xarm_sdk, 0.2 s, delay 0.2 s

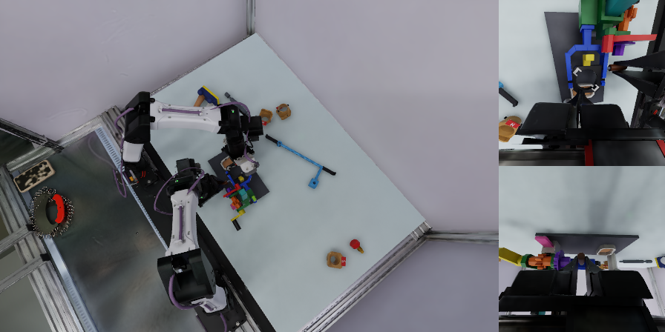R 224 26 69, 30 -6 -95, 5 100 -4, 13. L 321 65 85, -19 -46 -87, -98 9 17, 0. Camera 217 -169 955, 15 21 -97, 81 -59 0
right.set_servo_cartesian([223.8, 26.4, 68.7, -177.3, 17.8, 177.8])
right.set_gripper_position(134)
left.set_servo_cartesian([321.4, 65.1, 85.2, 169.0, -27.9, -90.2])
left.set_gripper_position(0)

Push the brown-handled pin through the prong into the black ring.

right.set_servo_cartesian([232.7, 26.0, 69.0, -177.6, 17.3, 177.7])
right.set_gripper_position(0)
